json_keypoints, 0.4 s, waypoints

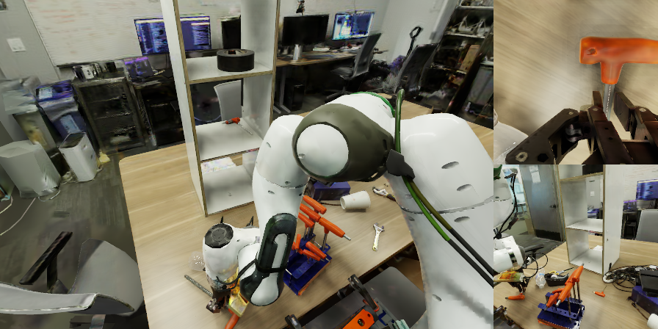R 379 275 25, 0 1 -100, -53 85 1, 15. Camera 28 368 832, 73 -36 -59, -44 -90 0
{"arm": {"points": [379.3, 273.7, 144.7, 388.6, 259.5, 24.6, 370.1, 289.6, 24.8]}}

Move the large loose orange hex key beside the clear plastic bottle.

{"arm": {"points": [383.5, 278.2, 133.0, 388.0, 269.8, 13.0, 377.7, 286.9, 13.0]}}
